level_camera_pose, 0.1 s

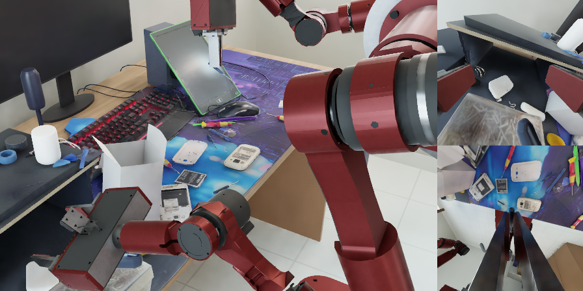R -5 456 1114, 3 96 -29, 38 26 89, 4. L -259 570 651, -81 38 45, 36 -28 89, 92. Camera 716, 0 52 85, 100 0 0
R499614529503596471538526589004 L435642413419538545536472589092

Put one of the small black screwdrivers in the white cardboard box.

R491615521495596473525527593000
